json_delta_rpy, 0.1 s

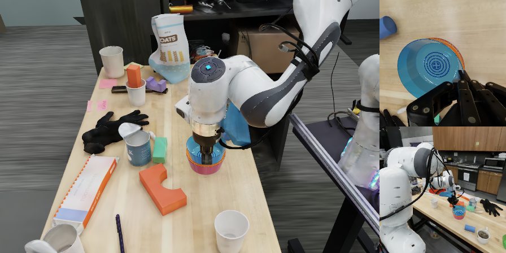R 526 -28 80, -9 -24 -97, 25 93 -25, 2. Camera 730 610 716, -19 -77 -61, -97 24 -1

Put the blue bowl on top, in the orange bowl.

{"arm": {"grip": 0.00}}
